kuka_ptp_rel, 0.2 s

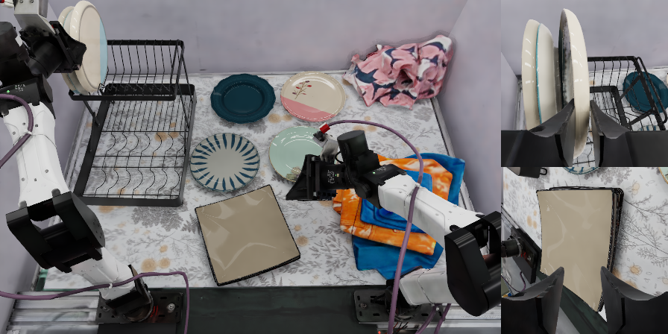R joints 24 77 42 -11 -36 30, 240 -71 130, 27 76 -59, 29 -65 -70, 39. L joints 23 94 99 -18 33 0, 475 409 394, 97 -17 -18, -15 -98 12, 13. Camera -185 18 964, 52 2 -86, 0 -100 -2

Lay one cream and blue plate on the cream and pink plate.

R: PTP_REL {A1 -0.44, A2 -0.28, A3 0.93, A4 -1.66, A5 -0.27, A6 -0.83}
R: GRIP(39.0)
L: PTP_REL {A1 0.02, A2 0.63, A3 0.40, A4 -2.23, A5 -0.13, A6 0.16}
L: GRIP(0.0)
